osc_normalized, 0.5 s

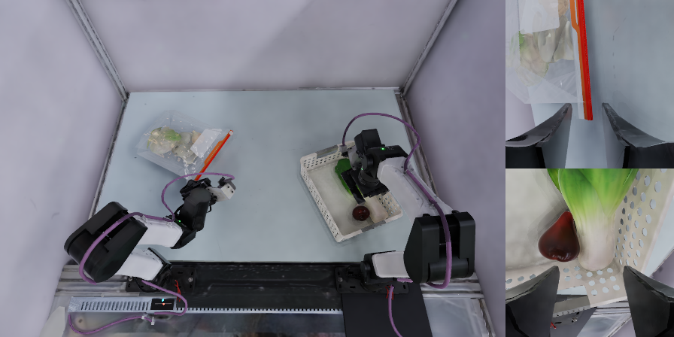R 229 -321 99, 21 -18 -96, 36 -90 25, 63. L 291 226 56, 92 0 -40, -35 -49 -80, 29. Camera -171 9 958, 50 3 -86, 1 -100 -3

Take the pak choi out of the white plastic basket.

[0.066, -0.044, -0.252, -0.003, -0.007, -0.015, -0.51, -0.074, -0.280, 0.228, -0.342, 0.382, 0.189, 0.06]
